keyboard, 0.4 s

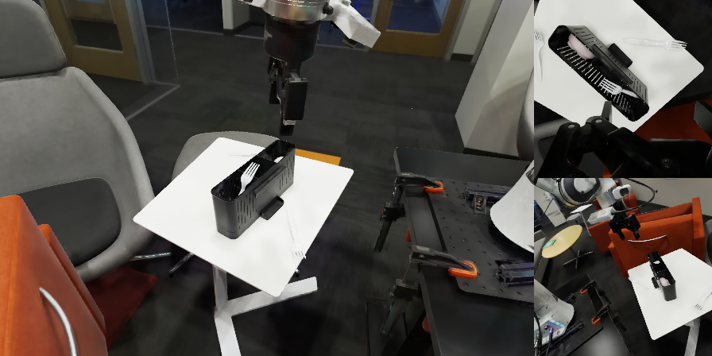R 27 253 492, -6 99 12, 16 12 -98, 88. Camera 532, 1 61 79, 100 -2 0

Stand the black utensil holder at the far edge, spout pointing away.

> a11 f41 w33 k2 q16 l2
